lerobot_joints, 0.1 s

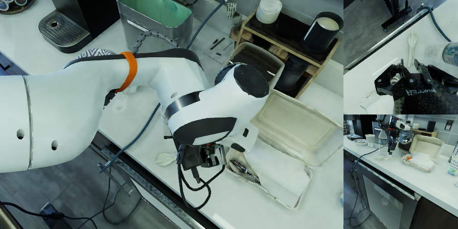R joints -16 34 -10 -86 9 109 2, 604 -254 70, -15 12 -98, 53 85 2, 42. Camera 390 -359 752, 34 31 -89, 66 -75 -1
{"j1.pos": -16.4, "j2.pos": 33.8, "j3.pos": -9.6, "j4.pos": -86.0, "j5.pos": 8.9, "j6.pos": 109.4, "j7.pos": 2.4, "grip.pos": 47}

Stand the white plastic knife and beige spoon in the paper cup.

{"j1.pos": -17.0, "j2.pos": 37.2, "j3.pos": -8.6, "j4.pos": -81.2, "j5.pos": 10.1, "j6.pos": 107.2, "j7.pos": 2.1, "grip.pos": 48}
